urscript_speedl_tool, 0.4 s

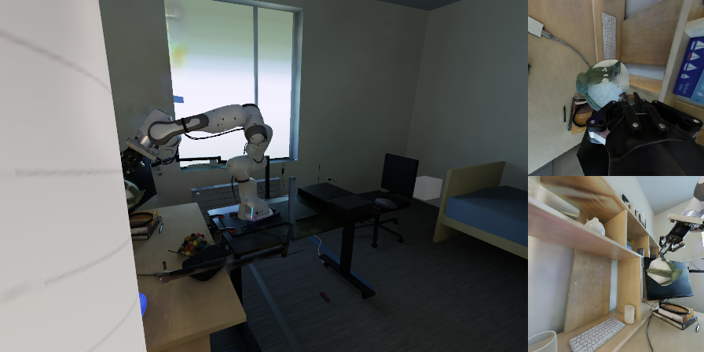R -665 320 1120, -58 79 -22, -72 -62 -32, 21. Camera 784, 0 29 96, 100 0 0

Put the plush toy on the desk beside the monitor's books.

speedl(in_tool([-0.021, -0.074, 0.089, 0.11, 0.00, 0.00]), a=5)
rq_move(255)
